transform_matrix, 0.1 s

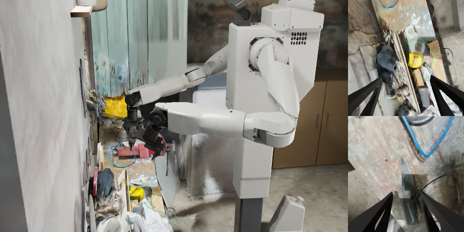R 627 -259 32, 0 1 -100, 96 -30 0, 52. L 573 384 213, 32 -32 -89, -89 22 -40, 89. Base. Camera 562 1850 906, -7 -94 -34, -100 8 0
right matrix: 0.295 0.955 0.000 0.627 0.955 -0.295 0.008 -0.259 0.007 -0.002 -1.000 0.032; gripper: 0.052
left matrix: -0.326 -0.889 0.322 0.573 -0.922 0.223 -0.317 0.384 0.210 -0.400 -0.892 0.213; gripper: 0.089
base: 0.000 0.000 0.000

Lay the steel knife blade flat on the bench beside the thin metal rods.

right matrix: 0.293 0.956 -0.001 0.627 0.956 -0.293 0.010 -0.254 0.009 -0.004 -1.000 0.030
